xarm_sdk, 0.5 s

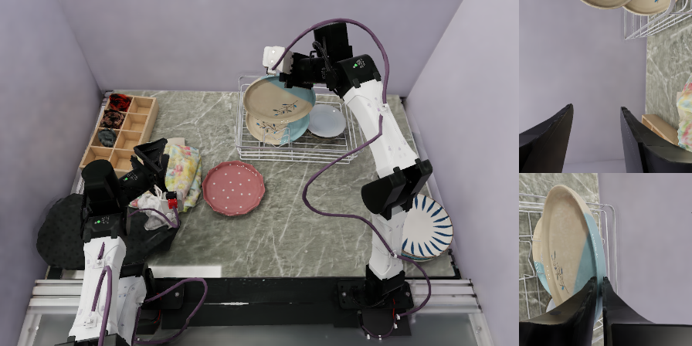R 484 -55 343, 52 66 -55, 76 -6 65, 9. L 282 240 277, 70 -70 -12, -17 0 -99, 50. Camera -187 50 964, 51 -4 -86, -1 -100 4
right.set_servo_cartesian([483.6, -54.8, 342.6, 130.1, -32.2, 117.4])
right.set_gripper_position(84)
left.set_servo_cartesian([282.0, 240.3, 277.3, -96.9, -6.6, -134.3])
left.set_gripper_position(490)

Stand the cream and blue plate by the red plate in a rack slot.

right.set_servo_cartesian([498.0, -59.8, 308.6, 134.1, -33.8, 114.6])
right.set_gripper_position(0)
left.set_servo_cartesian([282.2, 240.5, 277.2, -96.9, -6.7, -134.3])
left.set_gripper_position(488)
